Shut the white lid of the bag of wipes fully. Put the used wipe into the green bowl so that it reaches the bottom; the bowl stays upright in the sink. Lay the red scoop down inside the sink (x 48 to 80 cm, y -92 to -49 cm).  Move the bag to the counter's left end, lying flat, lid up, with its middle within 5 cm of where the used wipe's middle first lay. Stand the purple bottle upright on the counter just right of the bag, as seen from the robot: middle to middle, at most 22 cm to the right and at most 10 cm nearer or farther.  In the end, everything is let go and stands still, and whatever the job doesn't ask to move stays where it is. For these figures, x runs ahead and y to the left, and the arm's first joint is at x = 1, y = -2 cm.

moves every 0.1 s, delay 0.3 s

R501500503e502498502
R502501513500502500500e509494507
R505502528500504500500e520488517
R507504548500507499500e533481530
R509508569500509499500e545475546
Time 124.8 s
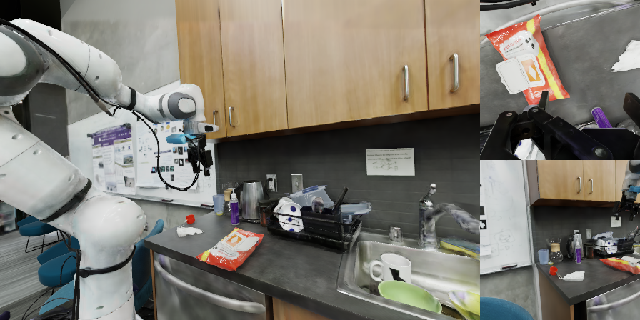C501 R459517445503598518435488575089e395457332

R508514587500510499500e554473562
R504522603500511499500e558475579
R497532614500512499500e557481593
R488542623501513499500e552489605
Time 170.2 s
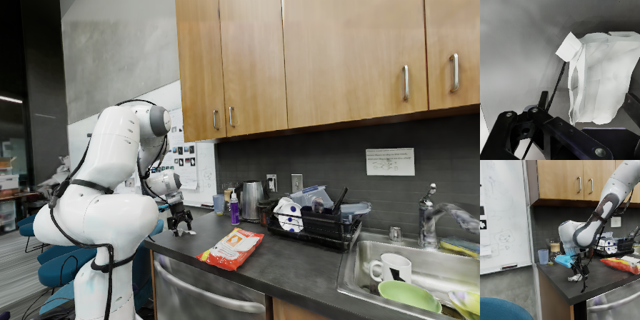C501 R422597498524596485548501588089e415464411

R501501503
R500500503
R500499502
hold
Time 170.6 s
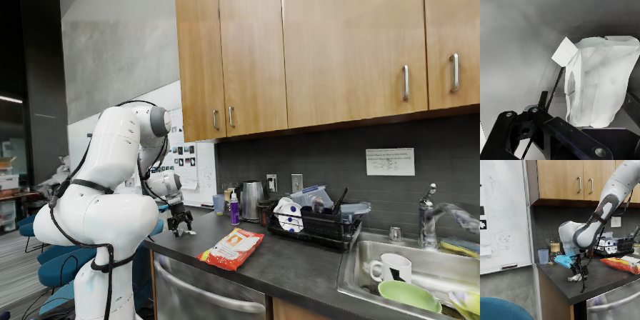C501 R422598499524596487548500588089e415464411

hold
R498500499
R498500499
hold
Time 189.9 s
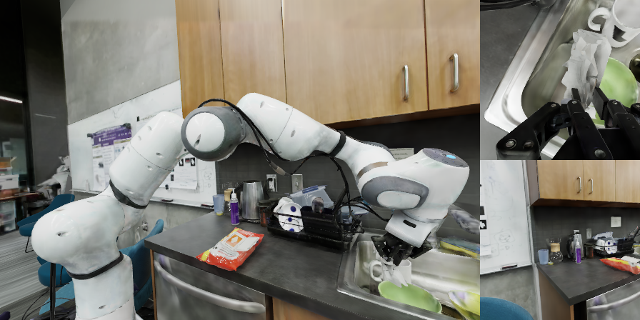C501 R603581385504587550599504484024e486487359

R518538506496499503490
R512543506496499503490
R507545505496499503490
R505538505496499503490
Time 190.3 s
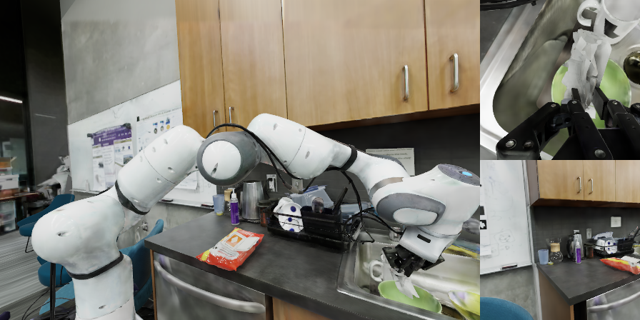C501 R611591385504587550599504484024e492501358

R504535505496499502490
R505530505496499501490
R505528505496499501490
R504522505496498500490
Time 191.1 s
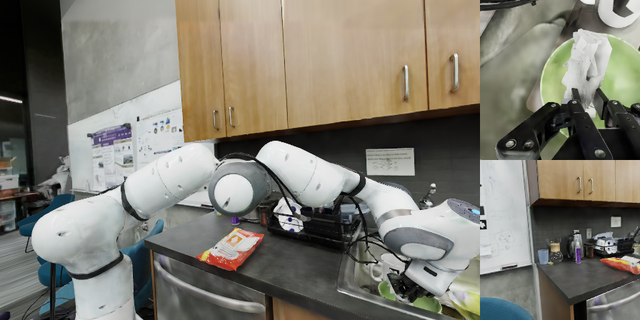C501 R612608385502586550598507483024e496513358

R503517505496498500490
R503517505496497500490
R503516505496497500490
R503514505496497500490
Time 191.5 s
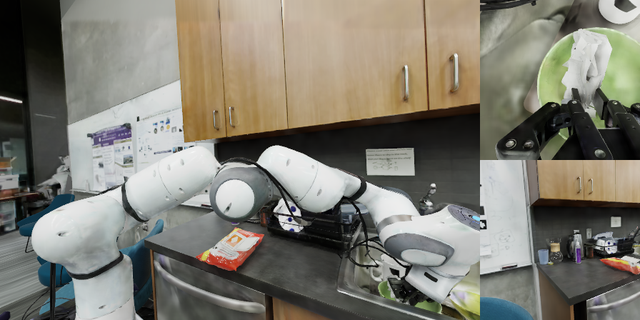C501 R612611385502586550598507482024e496516358

R502511504496497500490
R502509504496497500490
R501507504496497500490
R501507505496497500490
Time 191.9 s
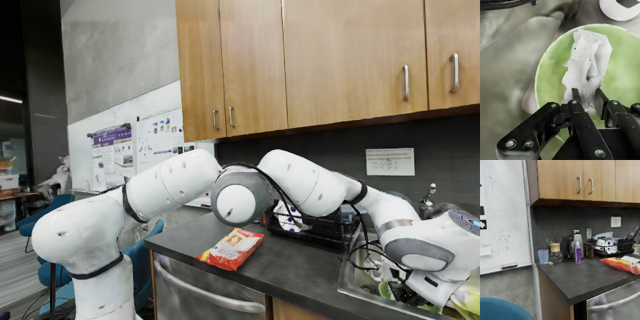C501 R612613385502586550598508482024e497518358

R501507505496497500490
R501507505496498500490
R500505503497499500490
R500503501
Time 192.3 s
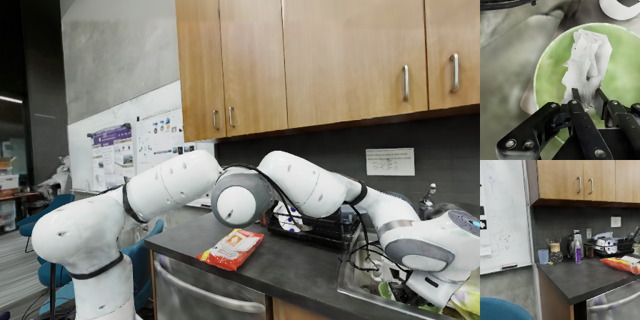C501 R613614385502587550598507483024e497518359

hold
R501500497
R500500498
hold
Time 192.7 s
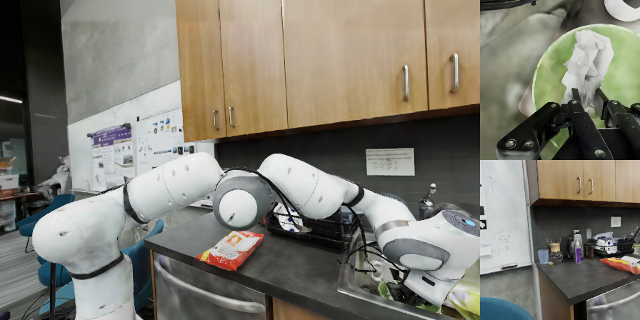C501 R613615387502588548599506485024e497520360

hold
hold
hold
hold
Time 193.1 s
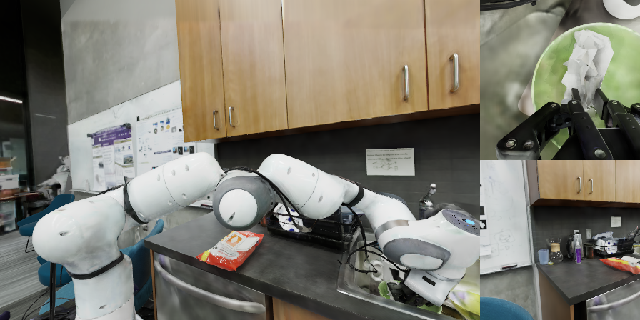C501 R613615387502588547599506485024e497520360

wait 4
R499500500501500501519
R499500500501500501519
R499500500501500501519
R499500500501499500510
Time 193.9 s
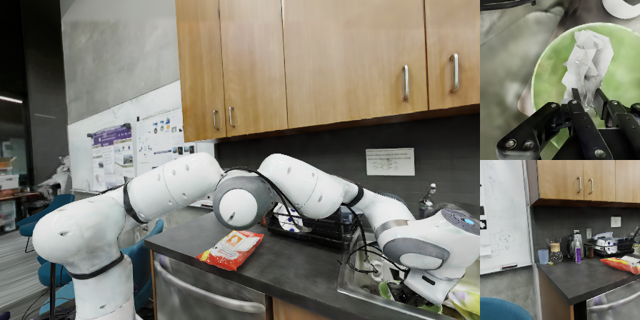C501 R613615387502588547599506484024e497520360

hold
hold
hold
hold
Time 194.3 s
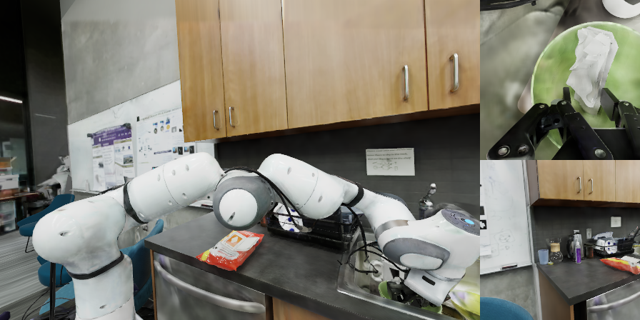C501 R613615386502588547598506484043e497520360

hold
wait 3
R500497501
R501495501
R501492502
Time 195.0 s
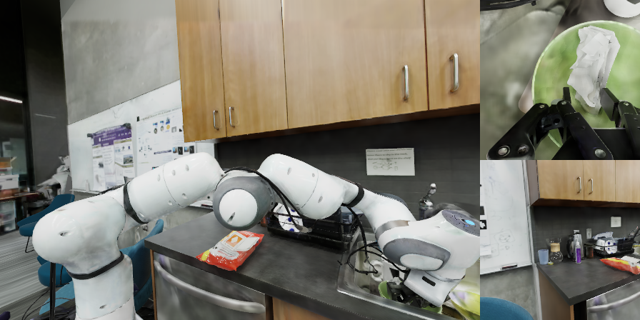C501 R613615386502588547599507484043e497520360

R501489502
R501485502500500500508
R500482502500500500508
R499481502500501501514
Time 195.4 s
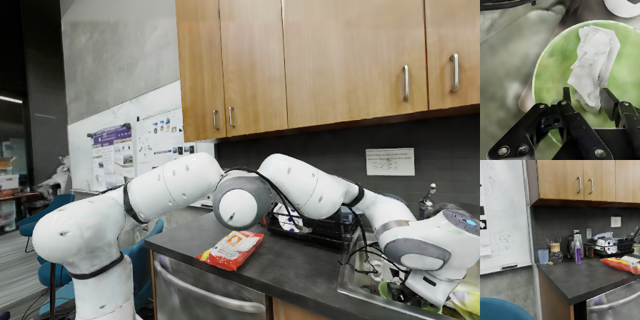C501 R613615386502588547599506485043e497520360

R499480501500501501507
R498481501500501501519
R497482501500501501515
R497481500500501502520
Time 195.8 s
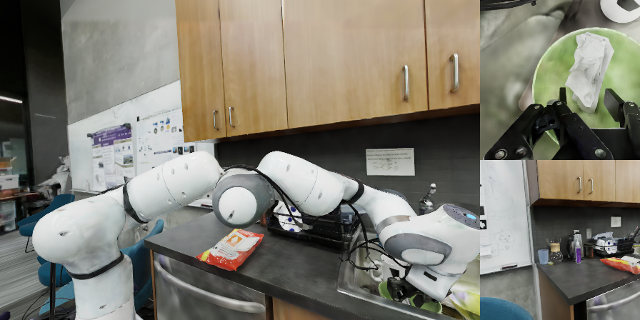C501 R613612386502588547599506485053e497519360

R496480500500502502514
R496471500500502502506
R497462501
R492447501499502502500
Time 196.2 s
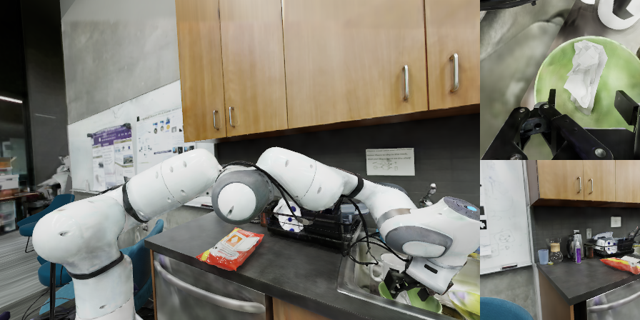C501 R614607387502588548599505486079e496516360

R487436500499502502500
R473434498499503502500
R459437495498503503500
R447450493498503504500
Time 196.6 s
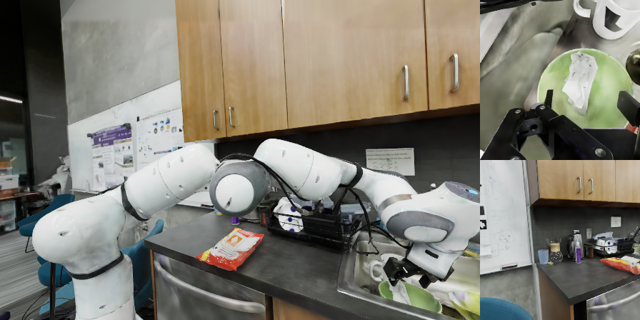C501 R615595387503587549599504487078e495509360

R440462493498503504500
R440472493499503503500
R440477492
R441479492
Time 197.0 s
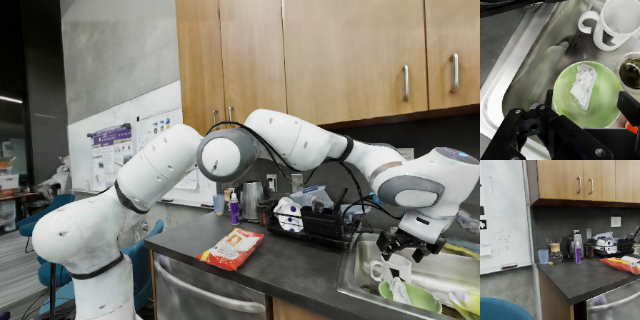C501 R607577386501588548599506487078e489493359

R442480492
R442479492
R445479493
R449480493
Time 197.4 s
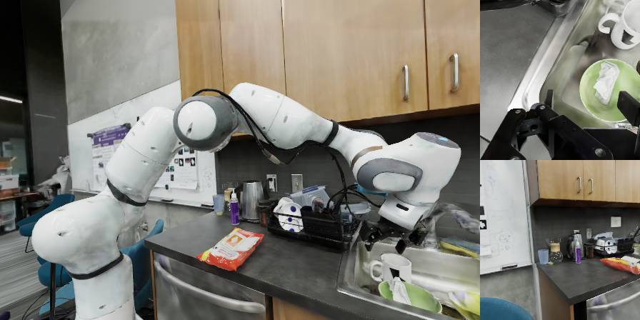C501 R595572385500588548599508486078e480479359

R457484494499502498500
R464487495499502498500
R469490495499502498500
R474493496499502498500
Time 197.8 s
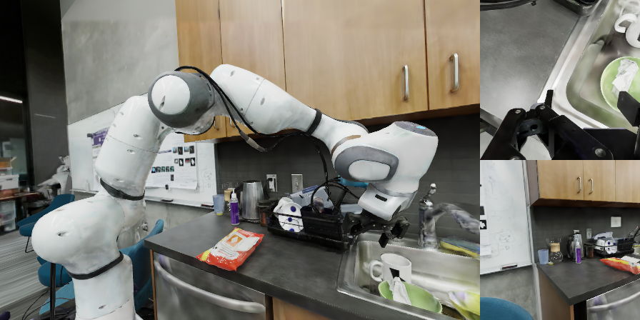C501 R581565383499588548599509486078e469468359

R478494495500502498500
R481495496500503498500
R483495495500503498500
R485495496499502498500
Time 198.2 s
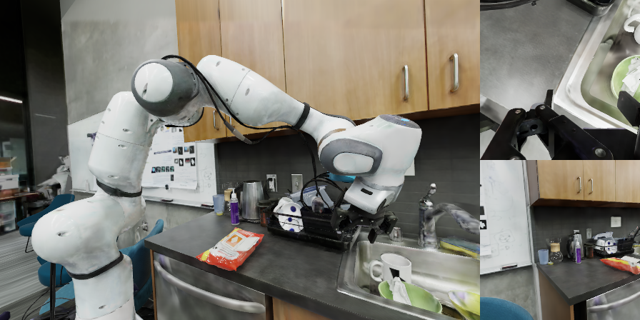C501 R575562383499588547599509487078e463463360

R485495496499502497500
R486495496499502497500
R489497496500502498500
R491498496500502498500
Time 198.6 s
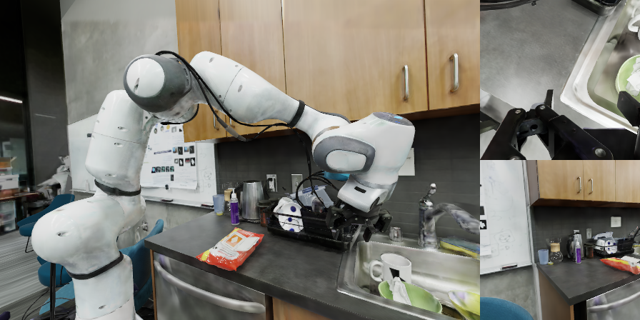C501 R572561383499588548599509486078e460461360

R494500496500502498500
R494500497500502498500
R495500497500502498500
R495500497500502498500
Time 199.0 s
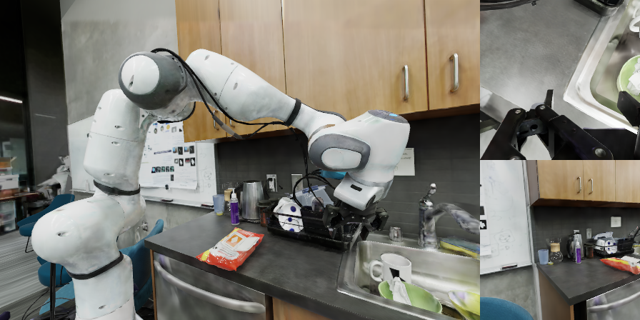C501 R570560382499588547599508487078e458459360

R496499497
R496499498
R498499500
hold
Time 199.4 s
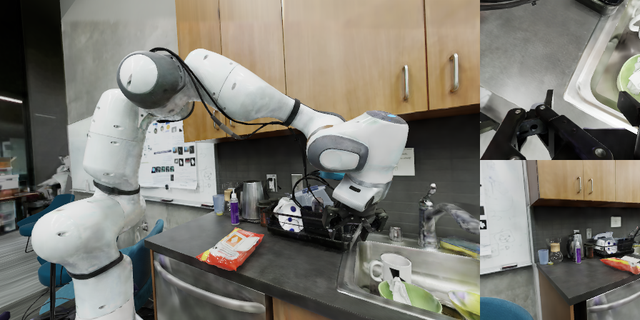C501 R570560382500588548599508486078e457459360

hold
hold
R502501501
R502501501
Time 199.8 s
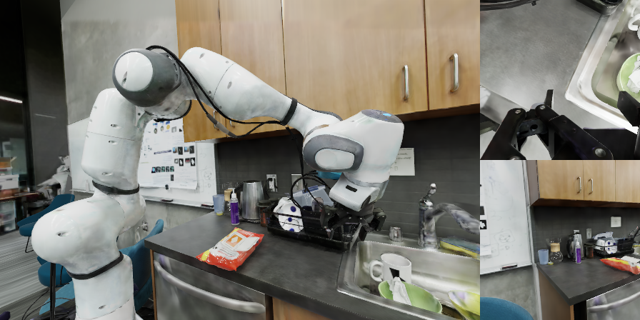C501 R568560381501588548599507485078e456458360

R502501501
R502501501
R502501501
R502501501
R501501501e501501501
R500501503500498499500e501501501
R498501506500494498500e501500502
R496502509499491497500e500500502
R493503512500487496500e500500503
R489503514500483496500e499499504
R485504517500480495500e498499504
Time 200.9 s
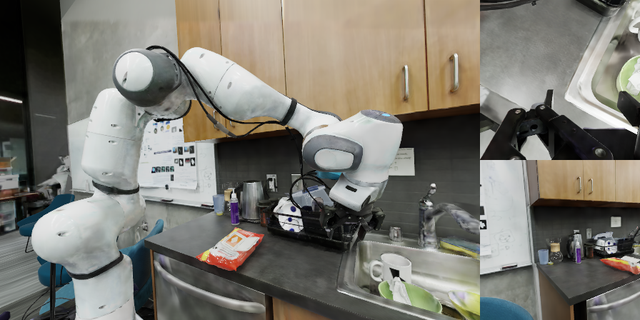C501 R568560383501588548599505489078e456458360

R482504519500476494500e497498505
R478503520500473493500e495497505
R475502522501471493500e494497505
R472501522501468492500e493496506
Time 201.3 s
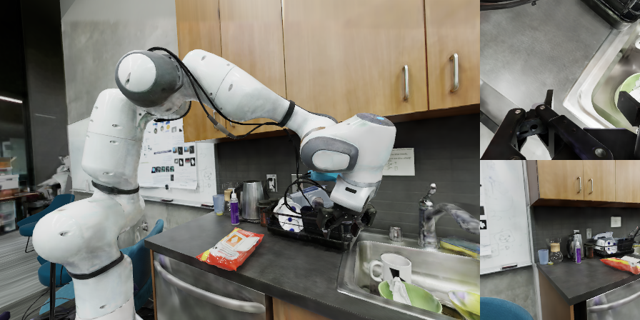C501 R567561387499588548600499505078e456458361

R469501523502466491500e491495506
R467500523502464491500e490495506
R465499523503463490500e489494506
R464499522503462490500e488494506
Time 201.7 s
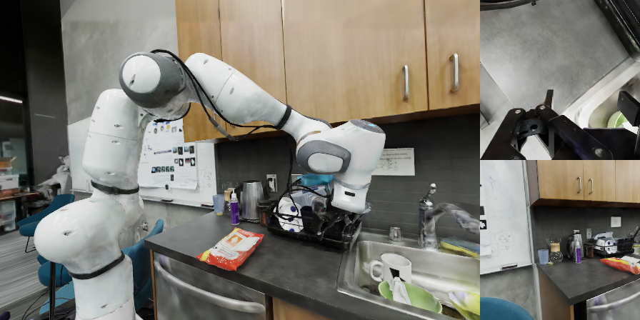C501 R562562395493587548593489534078e456458363

R462499522504460489500e487494506
R461499521504459489500e487494506
R460499520505459489500e486494506
R460499518505459489500e486494505
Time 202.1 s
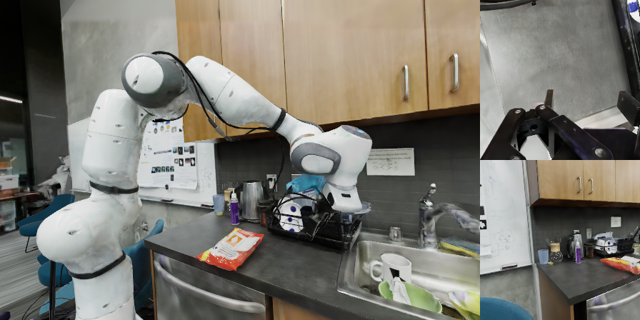C501 R554564403485587548572476565078e454457365

R460499516506459489500e486494505
R459499515506459489500e486494505
R459499513507459489500e486494504
R460499512507460489500e486494504
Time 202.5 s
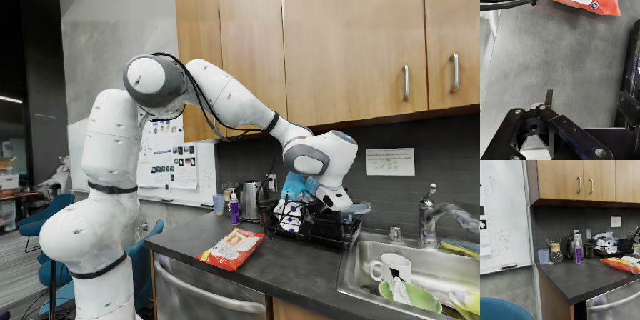C501 R544564413476585547532462587078e452456367

R461499510508461490500e486494504
R462498509508462490500e486494503
R463498507508464491500e487494503
R465498505508465491500e487494502
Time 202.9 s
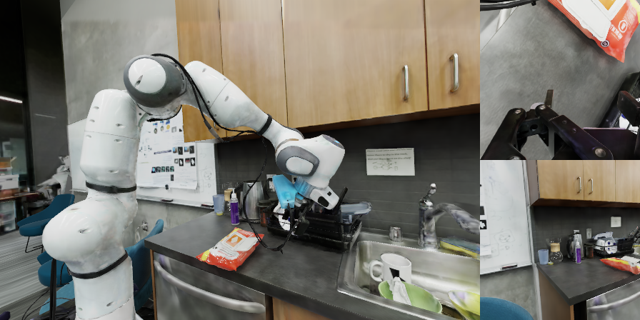C501 R535565419469584544495452588078e451456369

R466498503508467492500e487495502
R468497501507469493500e487495501
R470497500507472493500e488495501
R473497499506475494500e488495500
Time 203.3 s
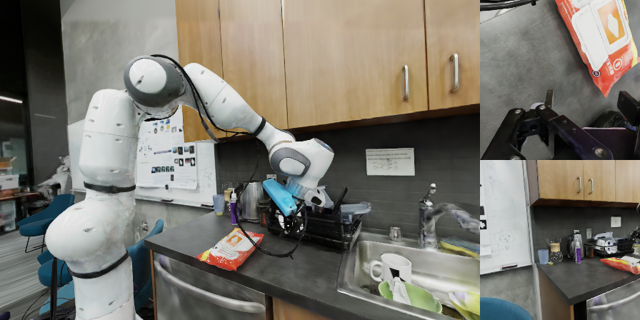C501 R526566425462583542460445573078e449455371

R475497497505477495500e489495500
R477497496504480496500e490496500
R480496495503483497500e490496499
R484496493502487497500e491496499
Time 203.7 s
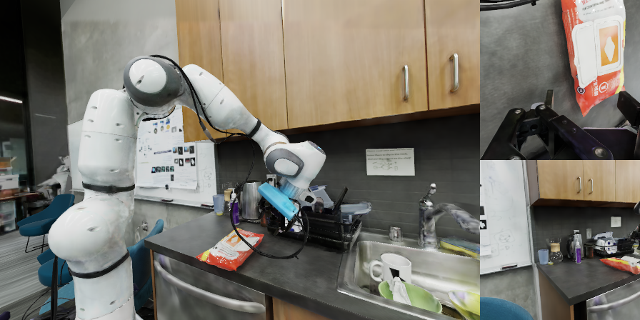C501 R519566428457582539439442554078e447454372

R487496491500491498500e492497498
R490496490499494499500e492497498
R492496490498496500500
R493496490498497500500
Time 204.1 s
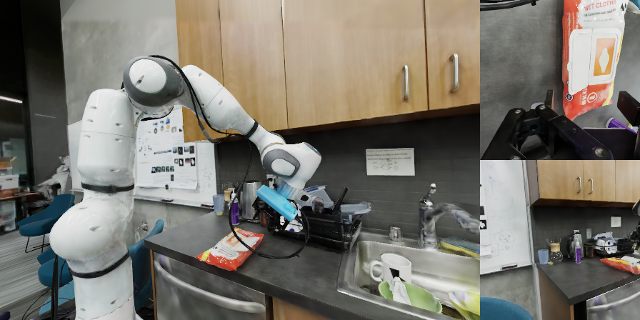C501 R515566430454581537429442540078e446454372

R493496490497497500500
R493496490497497500500
R494496492498498500500
R496497495
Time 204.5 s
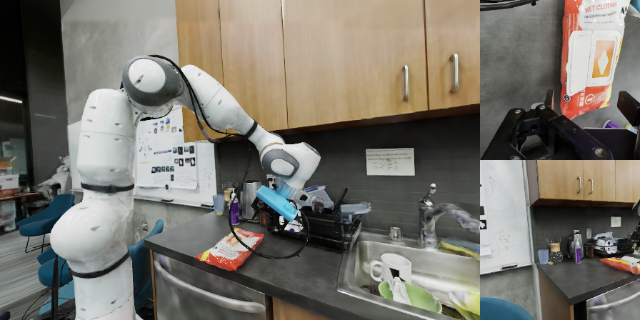C501 R515566430454581537428442538078e446454372

R498499497
hold
hold
hold
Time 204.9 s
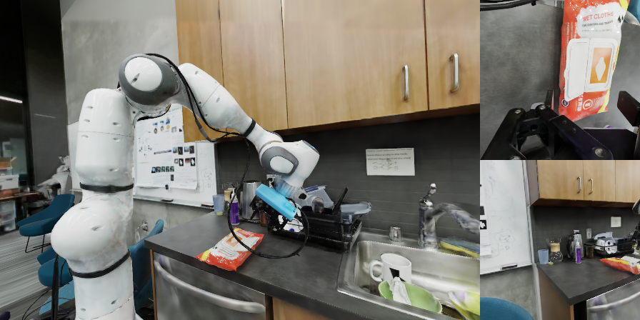C501 R513565428453582534427443538078e444453371

hold
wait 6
R497512504500500500480
R492524508500500500480
R486535513500500500482
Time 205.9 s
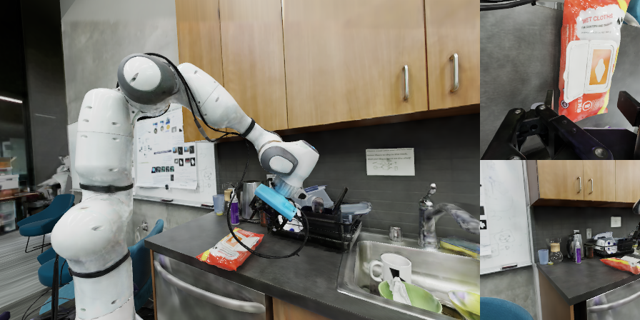C501 R513565427453582534427443538078e444453371

R482542517500501500492
R483538518
R486532517
R489524515503501498500
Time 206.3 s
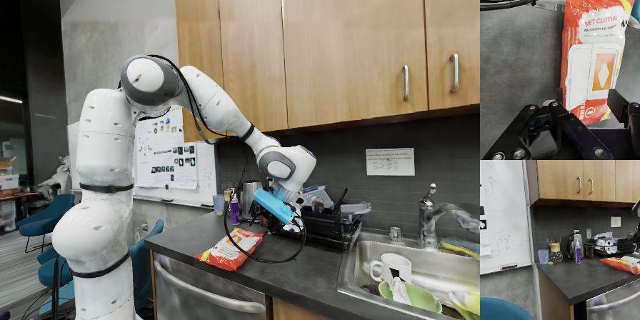C501 R509572429452582532428443539058e445454373

R492520514503501498500
R490506514501501495500
R488494514499502493500
R487485514496502488500
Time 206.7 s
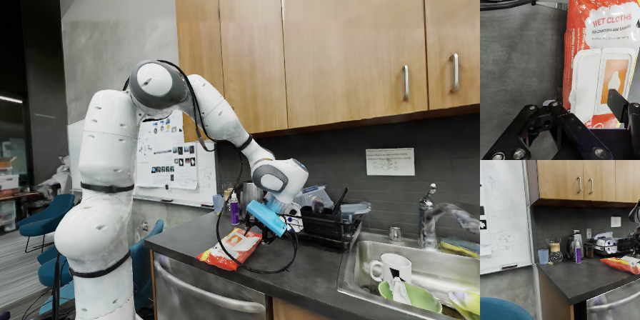C501 R504581432452582531428443539058e446455375

R486480511493503484500
R485480507491503481500
R484483504490504480500
R487488501493503485460
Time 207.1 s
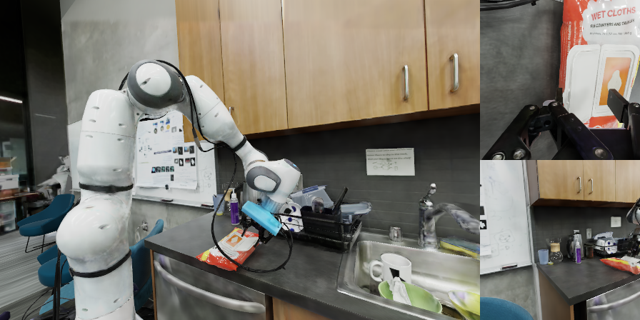C501 R502580436459586529423450540058e441453374

R491493498496503491460
R496497496498503495460
R500501496498503497460
R501502497499503498464
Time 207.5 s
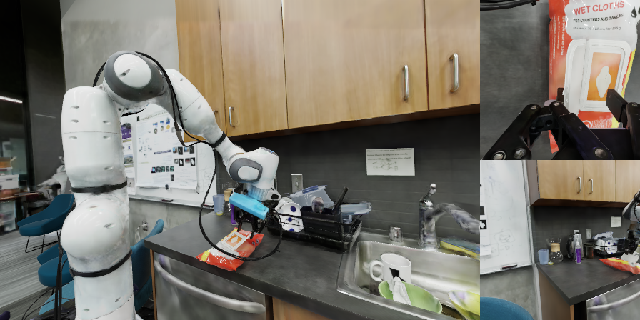C501 R499576438471593523417464543051e432450372

R501501498499502498473
R500500499499502498483
R500499499499501499492
hold
